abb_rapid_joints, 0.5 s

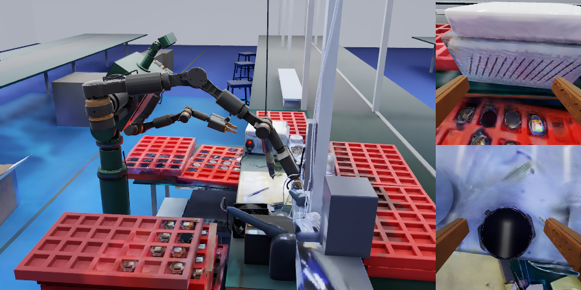R joints 40 99 77 42 26 25 -15, 726 -240 105, 50 5 -86, 9 -100 0, 63. L joints -92 -90 111 -142 30 44 -19, 427 426 97, 93 0 -36, 0 -100 2, 72. Camera 564 -1775 810, -10 93 -34, 99 10 0
T_ROB_R: MoveAbsJ [40.4,98.9,77.1,42.3,26.0,25.1,-14.8], vmax, fine, tool0;
T_ROB_R: g_MoveTo 63.3;
T_ROB_L: MoveAbsJ [-91.8,-90.3,110.6,-141.7,29.7,43.6,-19.1], vmax, fine, tool0;
T_ROB_L: g_MoveTo 72.0;

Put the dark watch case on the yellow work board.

T_ROB_R: MoveAbsJ [39.9,98.9,77.3,42.6,26.1,24.4,-15.0], vmax, fine, tool0;
T_ROB_R: g_MoveTo 64.6;
